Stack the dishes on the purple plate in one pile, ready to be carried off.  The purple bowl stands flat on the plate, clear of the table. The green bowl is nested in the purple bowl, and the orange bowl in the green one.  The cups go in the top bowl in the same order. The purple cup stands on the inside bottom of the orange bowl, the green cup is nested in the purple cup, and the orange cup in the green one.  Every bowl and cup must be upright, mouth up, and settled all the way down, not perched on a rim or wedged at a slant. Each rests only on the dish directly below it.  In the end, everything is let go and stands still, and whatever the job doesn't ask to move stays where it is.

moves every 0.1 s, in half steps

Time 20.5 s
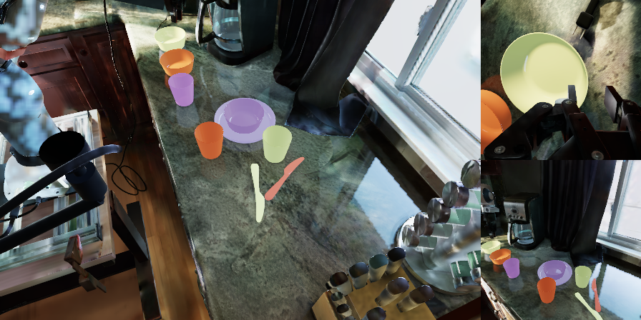C553 R439649533491597476535525590035e404556439

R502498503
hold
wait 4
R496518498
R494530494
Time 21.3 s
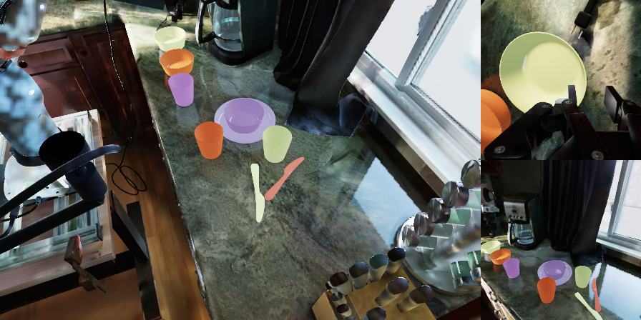C553 R439648534491597477535525590035e404557440

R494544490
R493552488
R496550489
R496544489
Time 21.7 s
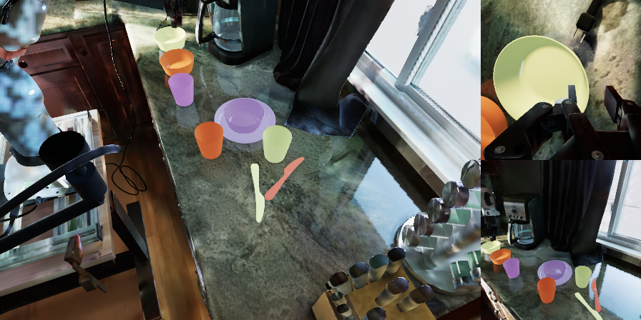C553 R438655533490596475535527590035e404558440

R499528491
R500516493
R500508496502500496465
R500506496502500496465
